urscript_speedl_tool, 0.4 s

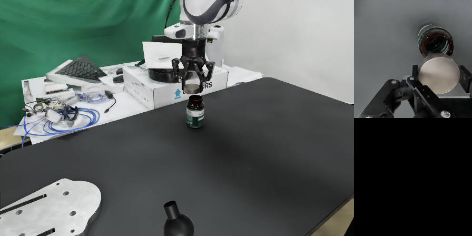R 51 314 761, 0 100 -1, 93 0 -36, 55. Camera 471, 0 49 87, 100 0 0

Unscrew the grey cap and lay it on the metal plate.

speedl(in_tool([-0.269, -0.082, 0.032, 0.01, 0.00, 0.02]), a=5)
rq_move(213)
